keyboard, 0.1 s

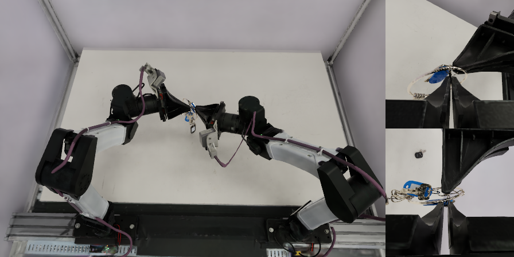R 14 747 495, -93 21 31, -10 -94 33, 2. L -23 745 509, 97 2 26, 25 -37 -90, 2. Camera 956, 0 87 50, 100 0 0

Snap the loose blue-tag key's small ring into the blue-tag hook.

R> d2 w1 x2 L> x2
